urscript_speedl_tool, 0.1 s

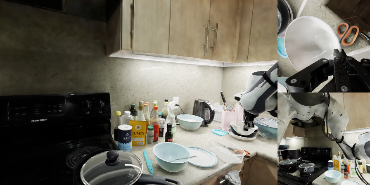R 616 274 739, 21 89 40, -39 45 -80, 5. Camera 442, 0 11 99, 100 -3 0

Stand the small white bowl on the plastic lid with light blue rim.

speedl(in_tool([-0.068, 0.046, -0.023, -0.01, -0.07, -0.08]), a=5)
rq_move(255)
